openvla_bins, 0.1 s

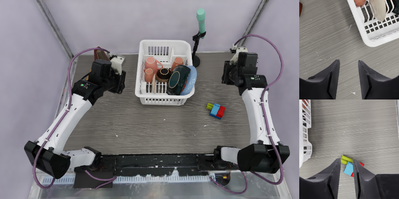R 357 -103 852, 7 -33 94, 100 4 -6, 22. L -138 -70 846, 32 -29 90, 92 34 -22, 33. Camera 958, -2 -50 -87

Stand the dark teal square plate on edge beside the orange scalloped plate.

done
